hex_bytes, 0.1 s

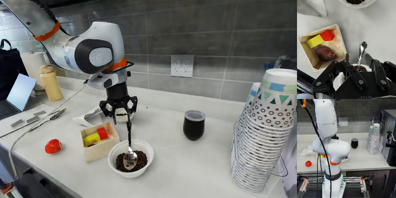R -119 311 492, 1 100 7, 98 -2 19, 46. Camera 425, -2 41 91, 100 4 0

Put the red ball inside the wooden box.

81079C7F98028047C5191
